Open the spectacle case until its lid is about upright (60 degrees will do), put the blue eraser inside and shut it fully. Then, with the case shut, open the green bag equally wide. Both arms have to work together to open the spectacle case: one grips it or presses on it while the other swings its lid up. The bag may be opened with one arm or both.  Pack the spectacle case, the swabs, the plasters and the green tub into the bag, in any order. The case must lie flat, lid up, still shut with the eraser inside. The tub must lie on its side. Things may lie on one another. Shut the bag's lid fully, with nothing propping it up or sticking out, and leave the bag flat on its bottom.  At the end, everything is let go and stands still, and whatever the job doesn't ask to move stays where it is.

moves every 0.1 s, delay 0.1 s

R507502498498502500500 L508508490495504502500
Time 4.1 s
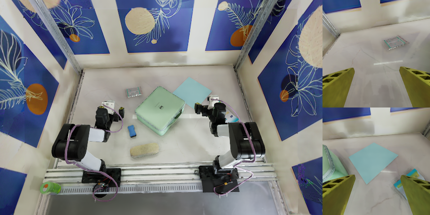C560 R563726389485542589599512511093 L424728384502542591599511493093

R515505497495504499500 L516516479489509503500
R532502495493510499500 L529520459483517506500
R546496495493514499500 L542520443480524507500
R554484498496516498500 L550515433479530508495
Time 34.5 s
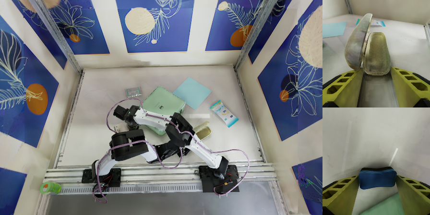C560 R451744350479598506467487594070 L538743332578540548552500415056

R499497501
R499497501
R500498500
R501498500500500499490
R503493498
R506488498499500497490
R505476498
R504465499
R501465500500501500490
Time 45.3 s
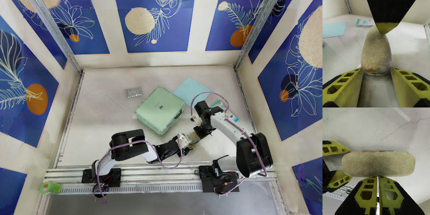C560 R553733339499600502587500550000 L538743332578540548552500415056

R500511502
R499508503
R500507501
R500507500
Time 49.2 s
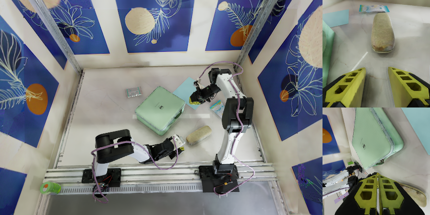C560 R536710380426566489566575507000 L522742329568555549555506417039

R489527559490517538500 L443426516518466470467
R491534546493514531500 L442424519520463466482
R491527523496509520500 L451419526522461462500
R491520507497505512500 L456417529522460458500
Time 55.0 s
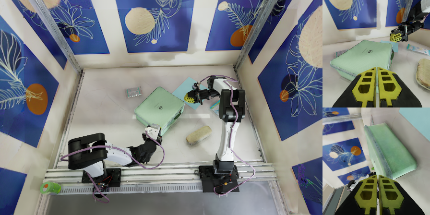C560 R530718391406533495533592480000 L494712346532518593594500467000

R501469510504499501500 L488489497502497499500
R508484518504499501500 L481507488501497502500
R515500525503499501500 L474520479500497505500
R512499520507499501500 L473518478500497506500
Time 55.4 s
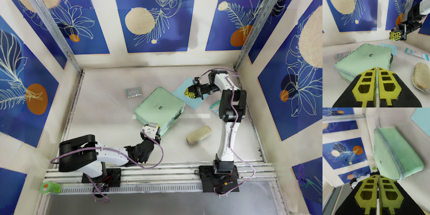C560 R530710395406533495533593485000 L492708344533516593594498467000

R508488511511499500500 L476509483500496505500
R499463499525496498500 L479498488501495502500
R493445495538494497500 L480496489501495502500
R490437490550492496500 L483500493501496503500
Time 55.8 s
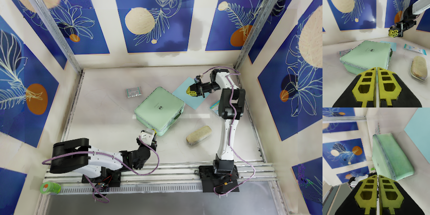C560 R533710398406533497534594495000 L488708337535517592594498465000

R487438488558491496500 L486504497501496503500
R485455485561490496500 L488507500501496504500
R486472484561491496500 L489508500501496504500
R487483483560491496500 L490507500501496504500
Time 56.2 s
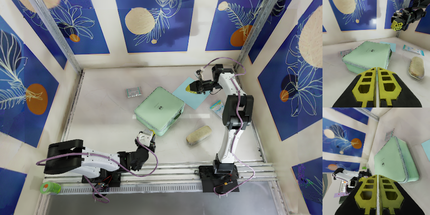C560 R530697390407535504534587536000 L487707336535517592594498465000

R488484483562492496500 L490507501501496503500
R489484481564492496500 L490507501501496503500
R489484478565492496500 L492506501501497503500
R490490478564493497500 L495503500501498502500
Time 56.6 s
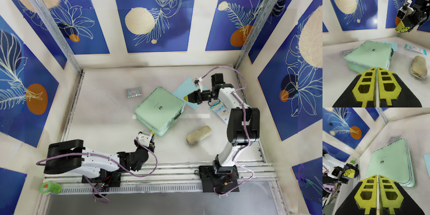C560 R527699377407535512532562572000 L486709336533517593594500466000

R491496480561494497500 L498502500
R493507482556495498500
R494512485553496498500
R493518490544498499500
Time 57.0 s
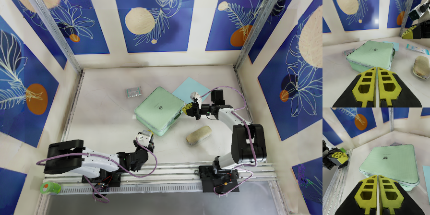C560 R525708364407531519528527592000 L485709336531517593595501468000

R491520495535499500500
R490509505525499500500
R490503511515500500500
R493492514513500500500
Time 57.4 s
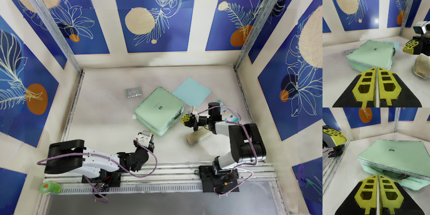C560 R523720357406528521525510596000 L485709336531517593595501468000

R495488512511501501500
R497487511510501501500
R497488510509501501500
R497489509508501501500
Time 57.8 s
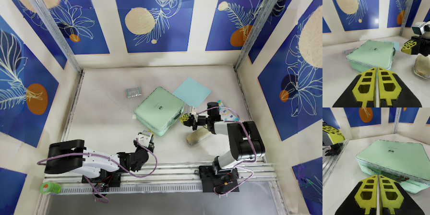C560 R522721358406528522524506597000 L485709336531517593595501468000

R497489509508501501500
R498490508507501501500
R499492507505501501500
R499494505504501501500
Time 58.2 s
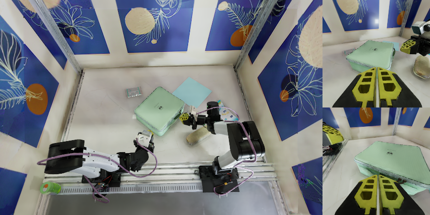C560 R521719359406527523525502597000 L485709336531517593595501468000

R499496503
R500498501
hold
hold
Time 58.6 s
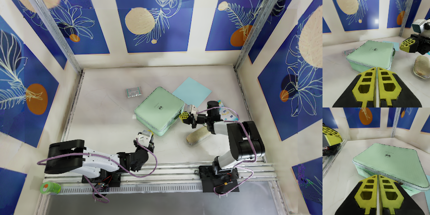C560 R521718361406525525525499597000 L485709336531517593595501468000

hold
hold
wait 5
R492497497504497504500 L503509501498505511500
R484495495510493509500 L506517502496510522500
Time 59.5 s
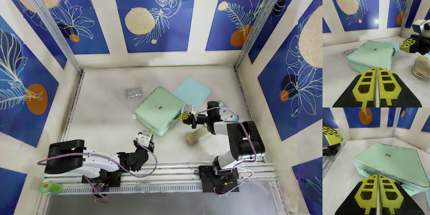C560 R521718360406525525525499597000 L485709336532517593595501468000

R479505491507492509500 L507519506492515534500
R478511490504491508500 L507514511490518541500
R485505492502493506500 L507498514488520540500
R492500495501495504500 L505491513486521539500
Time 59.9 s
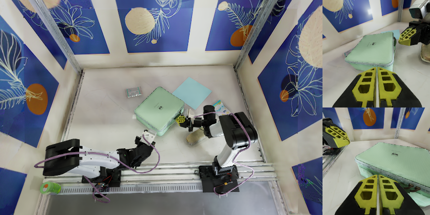C560 R516724357404520520520501598000 L486714339534532588587525457000

R496495497502497503500 L499487509483522538500
R497496497501497502500 L494485505481522536500
R497498496501497501500 L488477502479523533500
R497499496500497501500 L484471499477524531500
